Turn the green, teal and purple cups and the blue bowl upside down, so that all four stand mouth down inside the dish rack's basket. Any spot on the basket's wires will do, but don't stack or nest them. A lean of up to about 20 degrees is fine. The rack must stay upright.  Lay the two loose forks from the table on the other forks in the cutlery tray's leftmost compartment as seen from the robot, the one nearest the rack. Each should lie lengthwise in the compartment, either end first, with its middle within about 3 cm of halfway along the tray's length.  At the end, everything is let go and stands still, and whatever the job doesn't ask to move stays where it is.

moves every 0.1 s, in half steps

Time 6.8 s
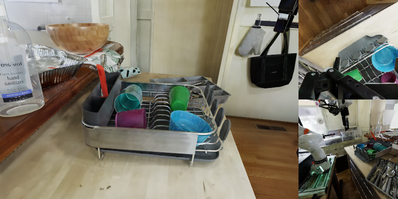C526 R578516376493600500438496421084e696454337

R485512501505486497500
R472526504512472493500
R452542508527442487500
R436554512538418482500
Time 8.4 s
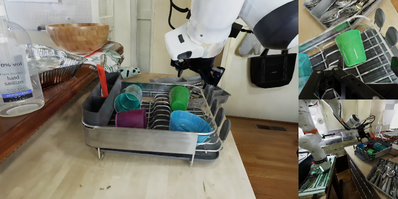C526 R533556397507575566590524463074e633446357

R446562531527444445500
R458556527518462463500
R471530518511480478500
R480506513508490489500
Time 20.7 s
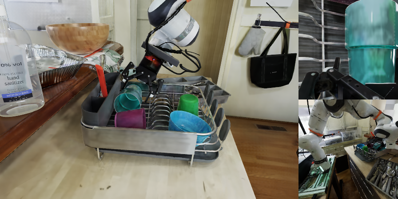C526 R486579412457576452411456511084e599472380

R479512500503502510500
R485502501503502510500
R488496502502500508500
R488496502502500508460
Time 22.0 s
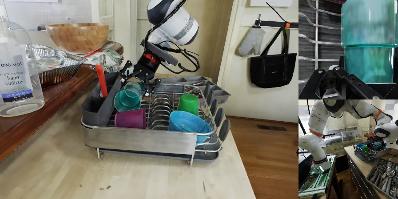C526 R484575412454576453413451506072e600471380

R546396471529442553490
R538416466540422569490
R526438463547410582490
R517454464549404587490
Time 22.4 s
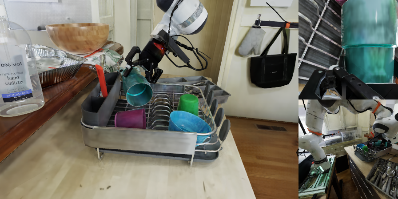C526 R487564409449570450438430464072e607465380

R509458466554404591490
R503456469557406597490
R501454472559408600490
R500452475560410602490
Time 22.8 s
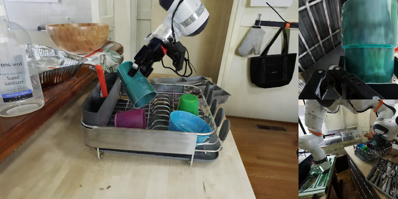C526 R486561406446563444490429430072e608464382

R504458500562414605490
R505462527563418607490
R506474558562424605490
R503486580558430603490
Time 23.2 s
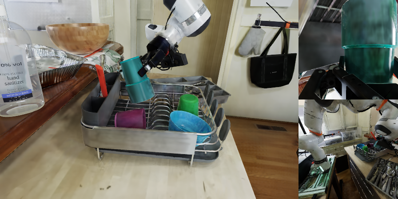C526 R488557410443553437557470423072e610466387

R495512566541450576490
R490536544523470551490
R484530518512484530490
R482514501504490520490
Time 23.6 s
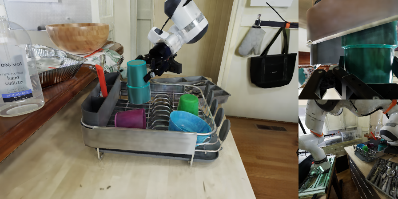C526 R489563417442548434573495432072e608472394

R482494496501494515490
R486480499499498512490
R491478500499500510490
R494480501499500510490
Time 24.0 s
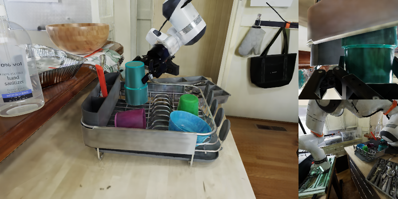C526 R487563417442547434574498433072e607473395

R497484499499500507490
R500490500
R502494499
R502496499
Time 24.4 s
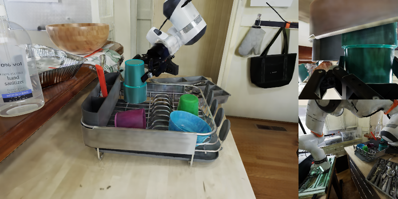C526 R487561417440545434574500433072e608473395

R503498496
R503498496
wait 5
R504502498
R504502498
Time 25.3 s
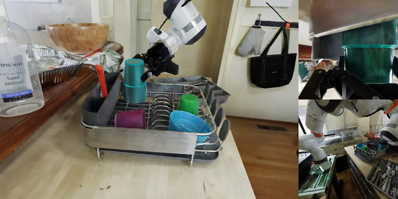C526 R487561417440545434574500433072e608473395

hold
hold
hold
hold
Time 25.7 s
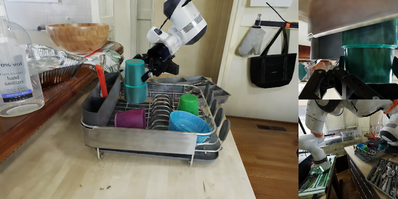C526 R487561416440545434574500433072e608472395

hold
R499516503
R499530503
R499540503
R496546505
R492540507
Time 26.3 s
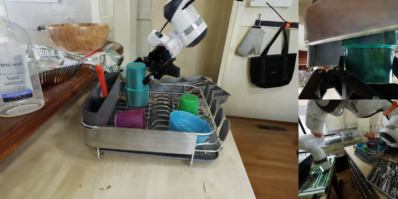C526 R488564416441546433574498433072e608473395

R489532508
R489520508
R487512509
R487508509502500504514
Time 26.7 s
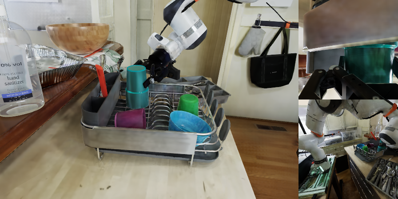C526 R488566416441546433574498433072e607474396

R487506509502500504513
R487504509502500504513
R487502509502500504507
R501490522
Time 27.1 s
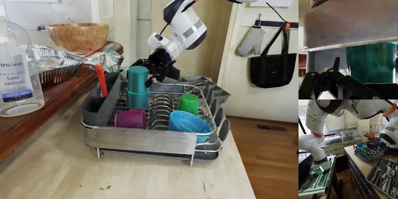C526 R488566416441546433574499433084e608473396

R515478535
R532460546
R546446552500500500500
R552414542500498491500
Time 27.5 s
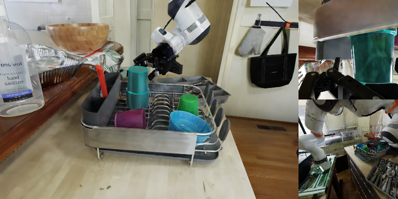C526 R492560422439545434573500432084e611471396

R555386527500500479500
R545364494499502464500
R536354465500504454500
R508400414501508443500
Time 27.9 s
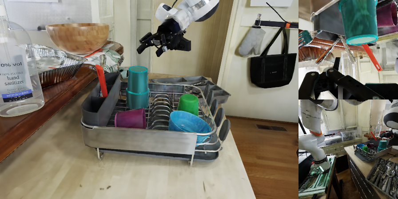C526 R497542424444550434572492431084e617464392

R483454377501512436500
R463508352504516432500
R451544347508518434500
R445558352509522436500
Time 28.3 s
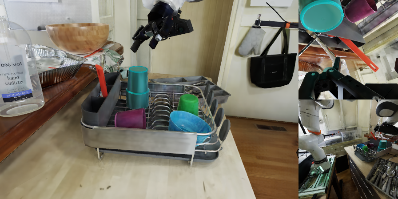C526 R492536399461568438561468427084e617458380

R444556360511524440500
R444558371514528438494
R440562380517530434494
R443582437524538426494
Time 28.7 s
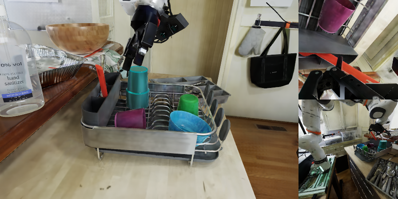C526 R487542376478581445539456419078e611459372

R447602490530542420500
R459616545532544421500
R465622578533544423500
R468612572528534442500
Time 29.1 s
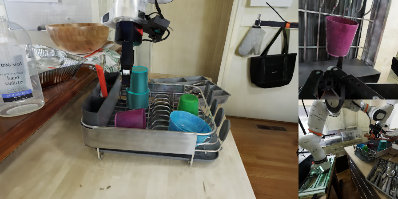C526 R486556377502591459505458409077e598470371

R470600550522522461500
R474570528515512478500
R478540514513506486500
R483518511511504492500
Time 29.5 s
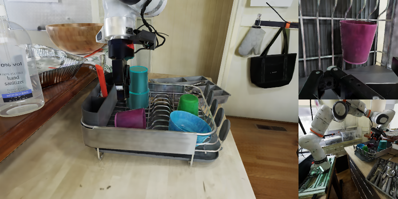C526 R484566381509592462495462407077e590480373

R488508511510504493500
R491508512508502493500
R492512511508502493500
R489512508507502496500
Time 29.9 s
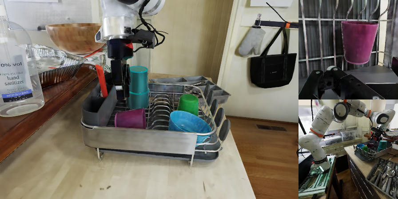C526 R484566381512593464493465407077e589482372

R487508505
R490500503
R495494503
R499492503
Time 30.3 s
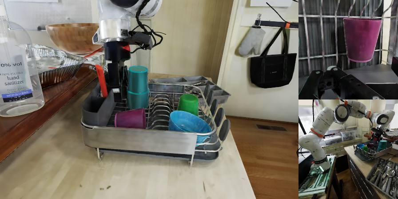C526 R482567382512593466492467406077e588484372

R501494502
R503496501
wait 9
R503498496
R503498496
R503498496
R500520491499500503495
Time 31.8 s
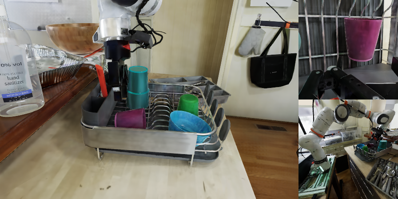C526 R482567382512593466492467406076e588484372

R496540484499502507495
R493558479499504510500
R491570475499504510500
R495566473498502508500
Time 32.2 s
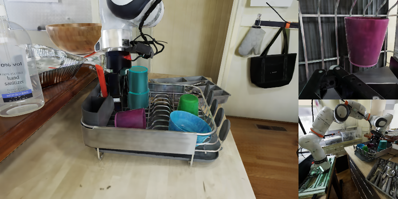C526 R482575380510593466490466406071e588483372

R496560475499500507500
R495550478499498507500
R492544481499498507500
R490530485499498507500
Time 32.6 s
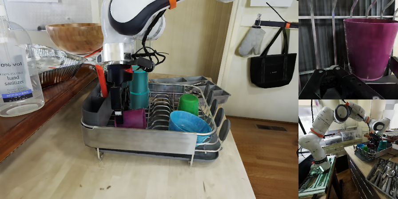C526 R483582377510593466490466406071e588483371

R488520491499500507500
R485510494499500507500
R485504497499498507500
R485504497499498507460
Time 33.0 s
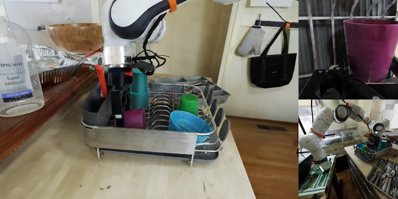C526 R483584377509593466490466406070e588483370

R485504497499498507460
R489504497500500504460
R493502499499500503460
R496504497501500502460
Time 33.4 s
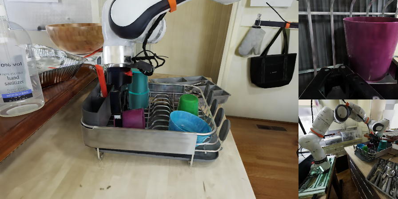C526 R482584377507594465492466406060e588483370

R496506497501500502460
R497478504
R499452510
R503408523
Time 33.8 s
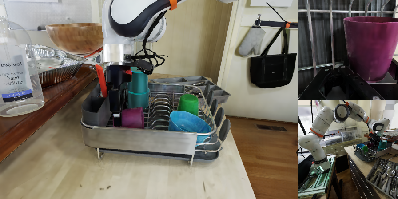C526 R481581377506594466492466406060e589482370

R509372534498500501490
R520348550499500507490
R530338563498498513490
R548364581498496533490
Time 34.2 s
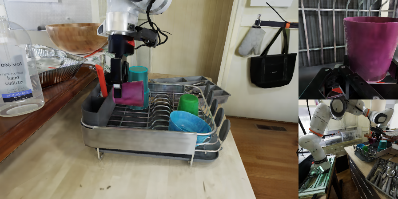C526 R481560383499594466495466406060e596474371

R569394590496494552490
R583426594498494567490
R598444593500496575490
R611462579505496577490
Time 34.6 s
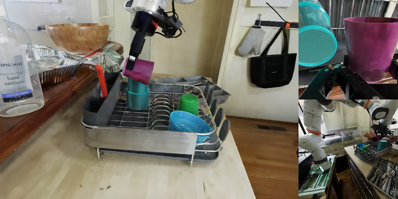C526 R487548400466587464510465407060e612458373

R618472566510496577490
R622496545514498572490
R601506523514500551490
R596518514515500549490
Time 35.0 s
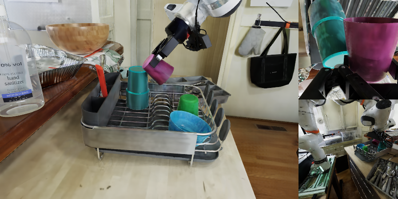C526 R502548409438571467520474406060e629449371

R569512506514500538490
R569516510515500544490
R555508513514500538490
R566512521514500547490
